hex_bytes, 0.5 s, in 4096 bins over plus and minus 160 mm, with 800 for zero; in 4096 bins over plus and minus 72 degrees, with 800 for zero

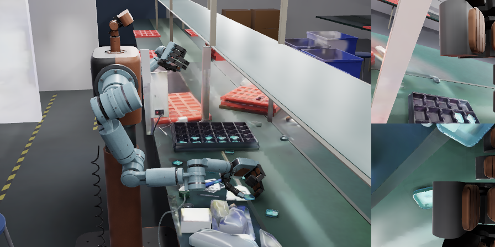R 249 829 1454, 20 72 -67, -96 2 -26, 39, tips -69 -72 107, -82 -129 117, -55 -130 112, -14 -82 62, 5 -92 53. L -16 505 2281, 77 63 11, 46 -42 -78, 59, tips -74 72 109, -83 142 115, -60 153 113, -12 83 61, 8 92 53. Camera 853, 0 34 94, 100 0 0

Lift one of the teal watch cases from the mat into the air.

7D27597C689981A77CBDE7DC7E47F483B87D7DC7F07D980C8008008008007F981380080080080080080096B800800800800800800800800800800800800800800800
